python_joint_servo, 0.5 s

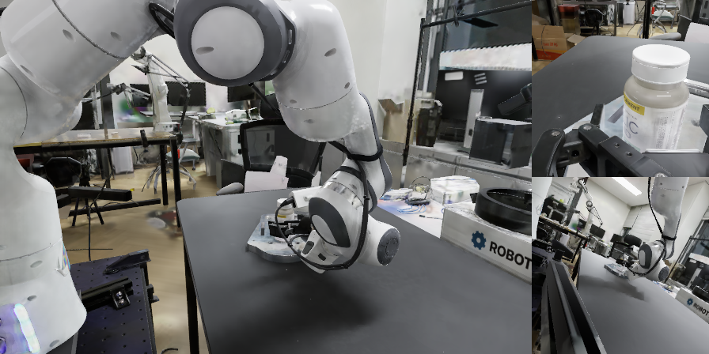R joints -36 58 33 -107 51 115 31, 529 198 70, -12 98 -18, 99 12 0, 88. Camera 142 -552 410, 40 88 -25, 91 -41 0
arm.servo_j([-0.626, 1.017, 0.573, -1.873, 0.894, 2.013, 0.534])
arm.gripper.move(0.088)

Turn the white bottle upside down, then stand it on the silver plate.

arm.servo_j([-0.705, 0.932, 0.526, -1.851, 0.838, 1.863, 0.581])
